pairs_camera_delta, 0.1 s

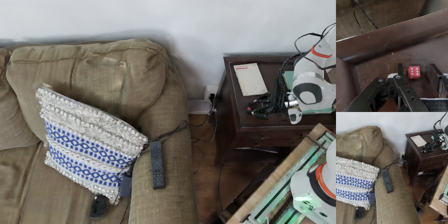R 381 -16 1082, -67 13 73, 32 -84 44, 41. Camera 965, 0 -47 -88

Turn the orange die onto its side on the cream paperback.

position x=+0 y=+0 z=+1 rotation rx=-0.2 ry=+0.1 rz=+0.0 grip=-4
